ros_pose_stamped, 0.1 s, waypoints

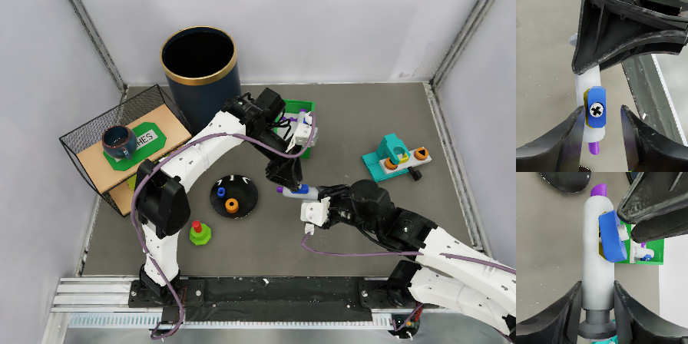R 207 -95 183, 52 71 -48, 72 -6 69, 32. L 228 -42 223, -45 -77 -46, -89 31 34, 39. Camera -157 31 965, 48 3 -87, 1 -100 -3
right_pose: {position: {x: 0.2073, y: -0.0946, z: 0.1829}, orientation: {x: -0.518, y: -0.687, z: -0.510, w: 0.008}}
right_gripper: {position: 0.0319}
left_pose: {position: {x: 0.2281, y: -0.0416, z: 0.2232}, orientation: {x: 0.563, y: -0.642, z: 0.166, w: 0.494}}
left_gripper: {position: 0.0391}

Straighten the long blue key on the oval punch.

right_pose: {position: {x: 0.2080, y: -0.0939, z: 0.1829}, orientation: {x: -0.519, y: -0.685, z: -0.511, w: 0.008}}
right_gripper: {position: 0.0000}
left_pose: {position: {x: 0.2300, y: -0.0456, z: 0.2112}, orientation: {x: 0.571, y: -0.640, z: 0.162, w: 0.487}}
left_gripper: {position: 0.0396}
